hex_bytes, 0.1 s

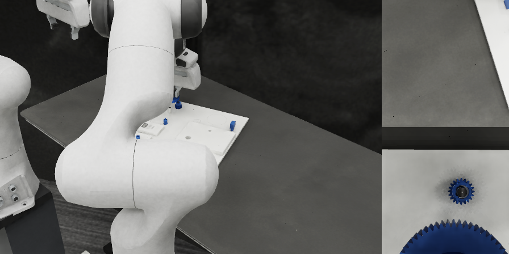R -69 751 1288, 0 100 -1, 91 0 -42, 33. L -357 535 1262, -4 100 -3, 73 1 -68, 78. Camera 840, 0 57 82, 100 0 0

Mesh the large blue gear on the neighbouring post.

800800826800800800FFF800800800800800800000
